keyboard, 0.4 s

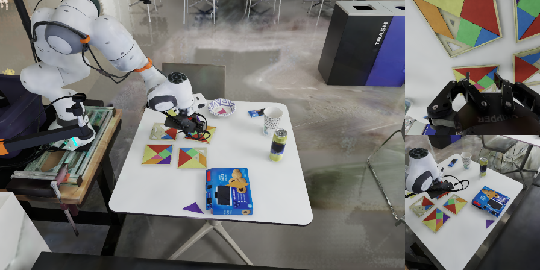R -44 879 1036, 16 97 20, -90 6 42, 61. Camera 920, 0 65 76, 100 0 0

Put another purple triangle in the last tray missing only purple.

> d1 f2 w90 k7 q23 j3 x1
